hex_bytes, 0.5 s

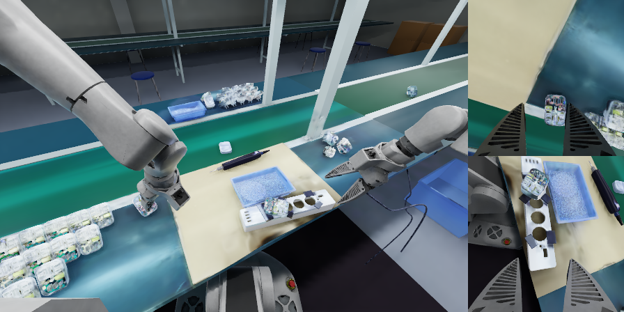R 357 530 425, -37 91 18, -13 -24 96, 91. L -252 529 379, -34 90 28, -61 2 -79, 78. Base. Camera 631, 0 66 75, 100 0 0

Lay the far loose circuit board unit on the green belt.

8057FE7FF8008008003C96EC8E189B80B75C85D552800800800
